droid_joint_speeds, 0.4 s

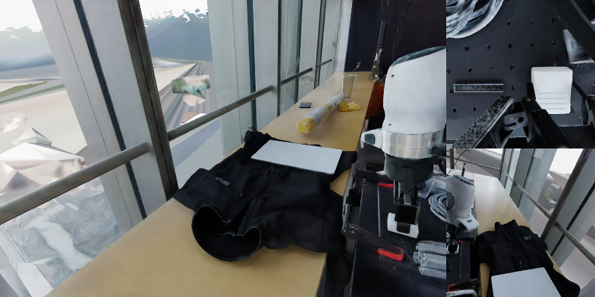R joints 1 4 13 -172 7 170 6, 255 67 41, -14 1 -99, -2 100 1, 41. Camera 338 575 418, 55 -72 -41, -81 -57 -9

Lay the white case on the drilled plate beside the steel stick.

[-0.03, -0.01, 0.02, 0.00, -0.01, -0.01, 0.01, 0.99]
